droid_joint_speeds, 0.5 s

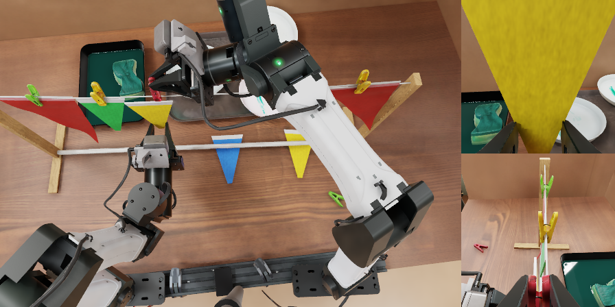R joints 30 106 110 -39 -55 -31, 344 103 375, -1 95 -32, 100 1 1, 14. L joints -35 87 12 78 -35 3, 335 136 197, 100 0 3, 0 -100 -1, 29. Camera 50 -6 853, 32 -2 -95, -5 -100 0

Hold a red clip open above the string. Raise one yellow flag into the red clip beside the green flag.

[0.04, 0.04, 0.02, 0.05, 0.03, 0.04, 1.00, 0.05, 0.06, 0.04, 0.01, 0.05, 0.02, 0.86]
